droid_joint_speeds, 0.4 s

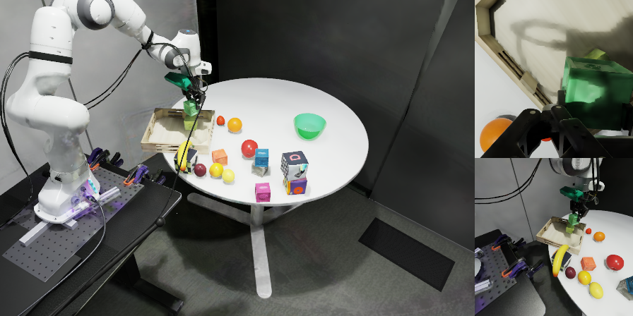R joints 10 30 -21 -113 18 141 -6, 608 -108 148, 2 1 -100, 26 96 2, 51. Camera -551 -917 1039, 68 34 -65, 46 -89 1

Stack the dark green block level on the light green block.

[0.02, 0.14, 0.09, 0.10, 0.01, 0.05, 0.00, 0.88]
